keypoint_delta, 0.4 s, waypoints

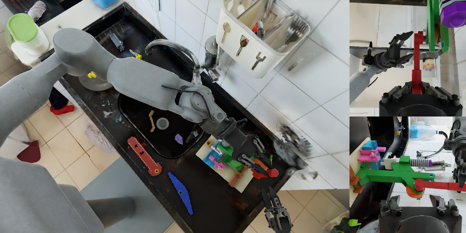R 295 711 6, -19 10 98, -8 -99 8, 67. L 266 603 51, 71 30 -63, 67 -1 75, 20. Camera 1080, 0 94 34, 100 0 0

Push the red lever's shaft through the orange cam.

R500500500500505500499496501 L505500507487501485514500515
